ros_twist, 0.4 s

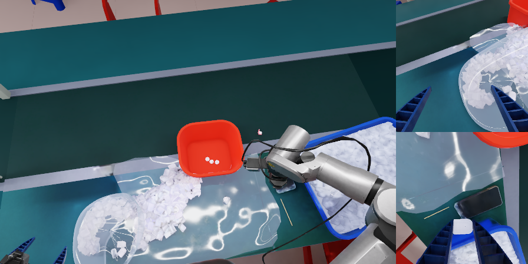R 367 -354 164, 2 -12 -99, 95 -32 6, 30. L 251 418 207, 76 -31 -57, -40 -92 -4, 102. Camera 142 -36 1115, 42 -7 -90, -16 -99 0

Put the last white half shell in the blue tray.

right_twist: {linear: {x: -0.010, y: -0.300, z: -0.078}, angular: {x: -0.29, y: -0.13, z: -0.07}}
right_gripper: {position: 0.000}
left_twist: {linear: {x: 0.000, y: 0.000, z: 0.000}, angular: {x: 0.00, y: 0.00, z: 0.00}}
left_gripper: {position: 0.102}
